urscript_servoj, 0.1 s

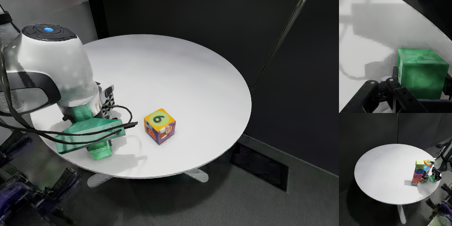R joints -16 34 0 -146 14 180 -82, 392 -131 30, -1 0 -100, -80 60 1, 55. Camera 247 -426 493, 61 29 -74, 50 -87 7
servoj([-0.2706, 0.5972, -0.0043, -2.5397, 0.2432, 3.1362, -1.4275])
rq_move(89)

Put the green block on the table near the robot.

servoj([-0.2629, 0.5859, -0.0083, -2.5426, 0.2443, 3.1274, -1.4241])
rq_move(1)
